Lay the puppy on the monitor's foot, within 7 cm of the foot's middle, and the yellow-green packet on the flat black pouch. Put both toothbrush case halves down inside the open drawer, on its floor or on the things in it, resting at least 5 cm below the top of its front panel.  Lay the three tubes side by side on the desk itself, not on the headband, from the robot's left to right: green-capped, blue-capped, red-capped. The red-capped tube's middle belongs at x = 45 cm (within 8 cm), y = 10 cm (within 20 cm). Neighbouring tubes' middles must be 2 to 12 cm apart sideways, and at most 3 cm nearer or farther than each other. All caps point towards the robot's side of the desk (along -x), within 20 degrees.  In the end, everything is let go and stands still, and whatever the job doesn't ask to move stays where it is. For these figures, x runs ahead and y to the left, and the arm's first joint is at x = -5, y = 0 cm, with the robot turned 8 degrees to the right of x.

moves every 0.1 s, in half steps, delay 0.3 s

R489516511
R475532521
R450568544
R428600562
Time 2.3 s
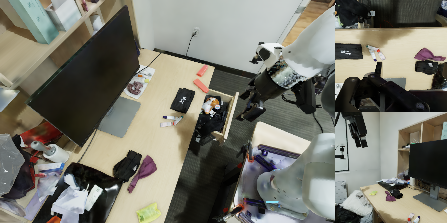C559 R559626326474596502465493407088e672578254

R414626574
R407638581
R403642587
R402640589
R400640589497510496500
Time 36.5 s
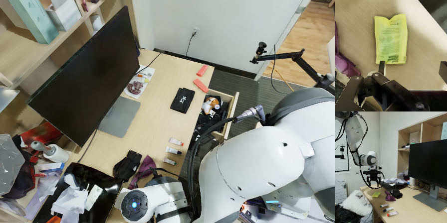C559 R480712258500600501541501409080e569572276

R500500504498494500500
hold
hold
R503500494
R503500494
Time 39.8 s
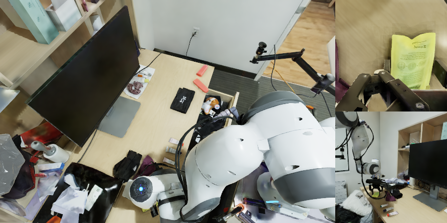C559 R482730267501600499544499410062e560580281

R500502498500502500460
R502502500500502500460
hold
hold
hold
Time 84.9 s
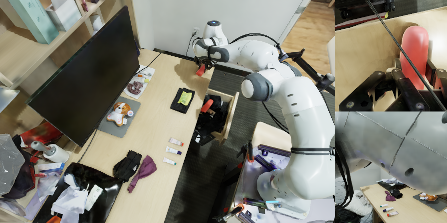C559 R560728467500600502584501446038e596626356

R517464379501504490490
R519470343507504489490
R537478315510504487490
R553474297516504486490
R598492280514504486490
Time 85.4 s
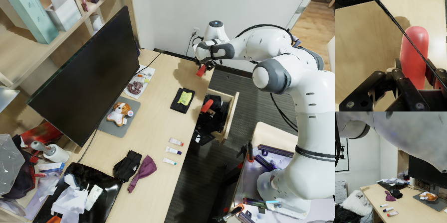C559 R558721457499600507585505447038e597605350

R639532257506504483490
R655602273494504483490
R649652305488506486490
R602654388493506493490
R557626479
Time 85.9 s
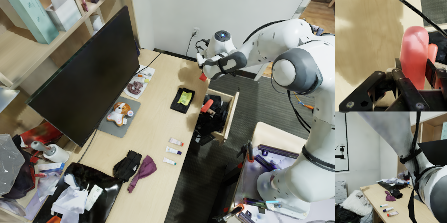C559 R564713438502597525586511450038e598584338

R528610534504504500490
R517608557
R516608566502502500490
R518608569
R516604566500502500490
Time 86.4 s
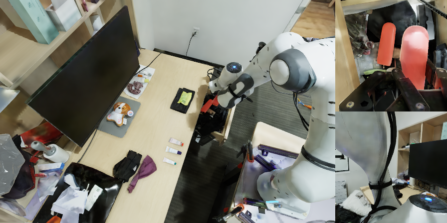C559 R582740415505598518585505448038e598587340

R515600562
R511594558500498502490
R510588554
R502574551
R498560546
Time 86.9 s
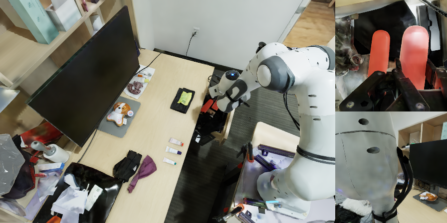C559 R587759419505599516584504446038e599602350

R493544543
R491532539
R491518537
R494508535
R496504534
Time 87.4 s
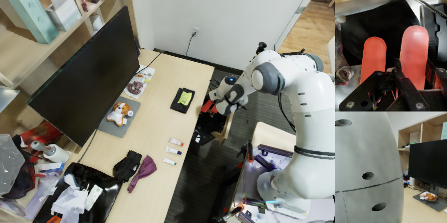C559 R589771421504599515585505447038e600613355

R496504532
R496504530
R496502530
R497502526
R500502518
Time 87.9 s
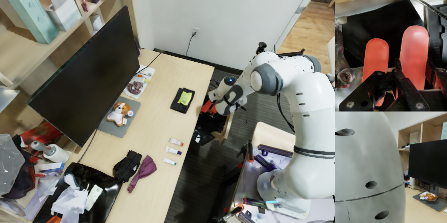C559 R588772422504599516585505447038e600615355

R501502508
hold
hold
R499498496
R499498496
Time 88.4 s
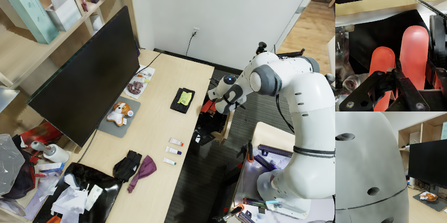C559 R588773426504598517585506448038e601617356

R500498496
R500498496
R500498498
R500498498
hold
hold
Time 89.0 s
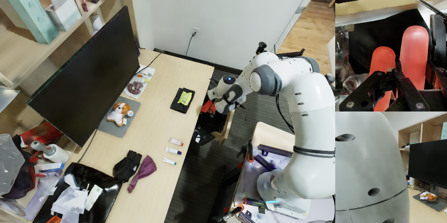C559 R588773426504598517585505448038e601617356

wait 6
R500496498500500500516
R500496498500500500516
R500496498500500500516
R500494498500500500510
R501482494
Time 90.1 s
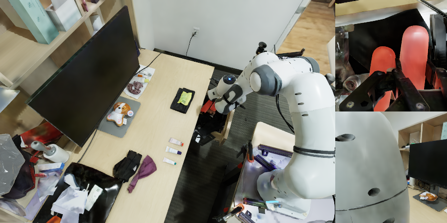C559 R588773426504598517585505448041e601617356

R499468492
R496438485504500499500
R494410481506502497500
R491384475506500497500
R488366468509500495500
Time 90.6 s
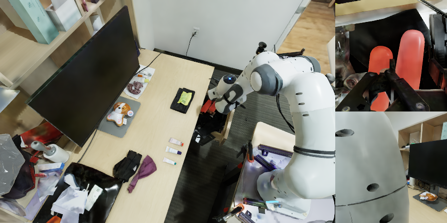C559 R588771426504598517585505448054e601615355

R483348462506500497500
R479338455
R476334451500502496500
R474332448
R476348453
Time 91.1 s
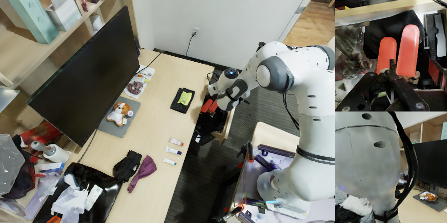C559 R584752423505598521585506448054e598598348

R475366457498500498500
R482400466
R485428474
R492460485
R493482493
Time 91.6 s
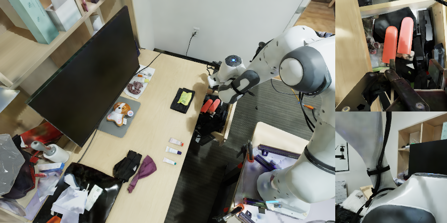C559 R579725416507598520585504448054e600578333

R494494499
R494498503
R493498507
R493498507
R493498507
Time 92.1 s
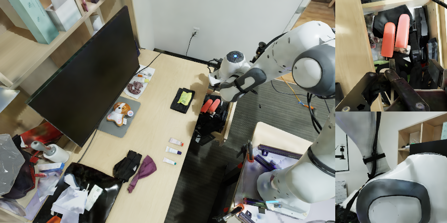C559 R578718413508598520585503448054e602572327

R495498507
R497498508
R497498506
R500500504
hold
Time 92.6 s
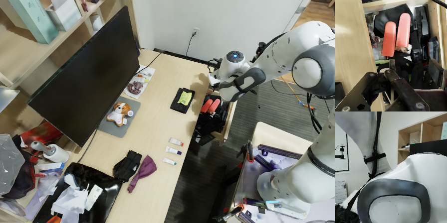C559 R577718413507598520585504447054e601572327

hold
hold
hold
hold
hold
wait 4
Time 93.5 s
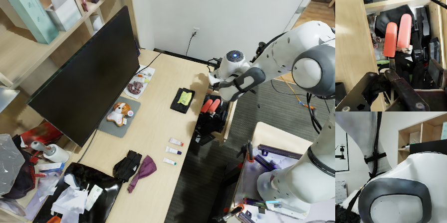C559 R577717413507598520585504448054e601572327

hold
hold
hold
hold
hold
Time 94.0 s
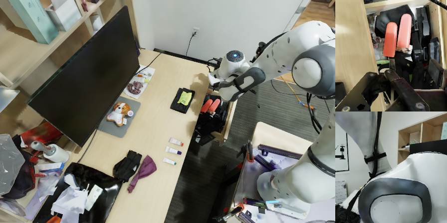C559 R577717413507598520585504448054e601572327

done
